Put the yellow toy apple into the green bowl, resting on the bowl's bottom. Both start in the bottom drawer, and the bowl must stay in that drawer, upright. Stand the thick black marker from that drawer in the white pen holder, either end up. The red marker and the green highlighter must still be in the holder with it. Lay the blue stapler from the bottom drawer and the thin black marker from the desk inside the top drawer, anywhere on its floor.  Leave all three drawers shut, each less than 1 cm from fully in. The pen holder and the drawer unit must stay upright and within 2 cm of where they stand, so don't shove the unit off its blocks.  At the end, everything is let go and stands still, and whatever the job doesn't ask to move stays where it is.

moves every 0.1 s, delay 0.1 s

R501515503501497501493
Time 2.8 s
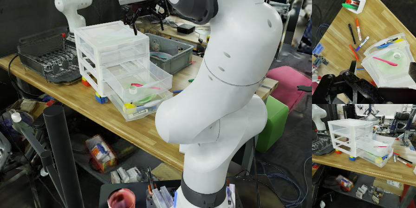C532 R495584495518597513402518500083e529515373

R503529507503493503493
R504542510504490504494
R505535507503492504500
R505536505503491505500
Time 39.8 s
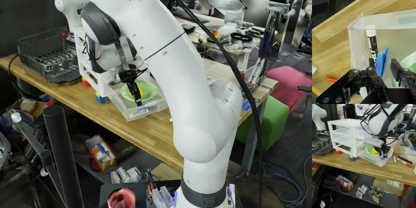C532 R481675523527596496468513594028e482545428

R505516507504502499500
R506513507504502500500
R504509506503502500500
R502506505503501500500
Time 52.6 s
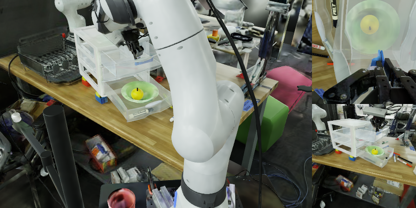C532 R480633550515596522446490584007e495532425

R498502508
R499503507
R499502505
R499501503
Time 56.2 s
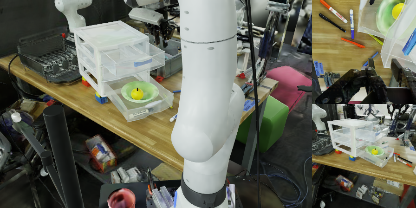C532 R508612540509598517420497560030e519519413

R530517476497478501500
R529524478497478501500
R527529479497477501500
R522528482497479501500
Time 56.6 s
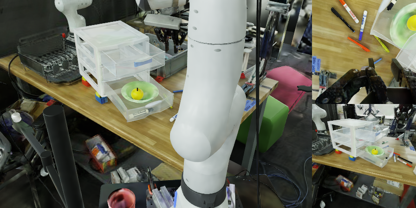C532 R519618534506599514409500540030e526517410

R521533483497479502500
R520536484497478502500
R519535486497480502500
R521539487497480501500
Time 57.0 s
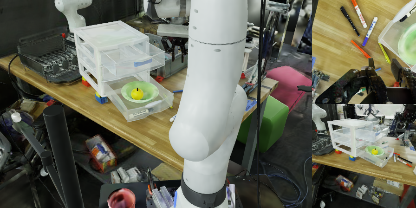C532 R525627529502599510403500522030e527517411

R522542489497480500500
R521541491498482499500
R522544492498483498500
R522547492498483498500
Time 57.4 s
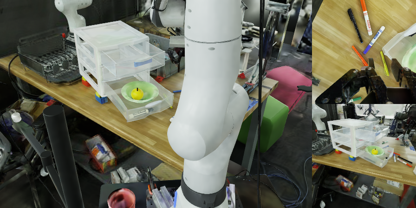C532 R530638525499600506400499506030e524519414

R520546492498483498500e488511524
R520549493498485498500e489512527
R519550493498486499500
R518551493498486499500
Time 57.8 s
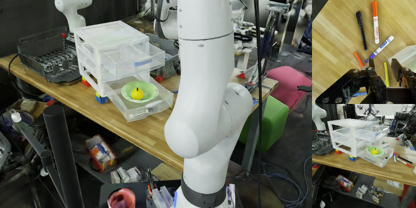C532 R535651523499600503400500492030e521521420

R514538496499490499500
R513539497500490499500
R512541497500491499500
R513544496500490499500
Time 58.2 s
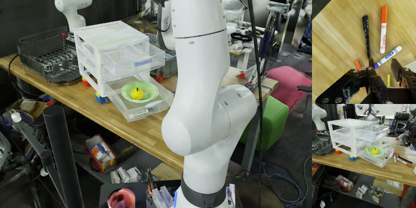C532 R538661521499600501401499484030e518525427

R513539496500492499500
R511536497500493499500
R508531499501495499500
R506527501501495499500
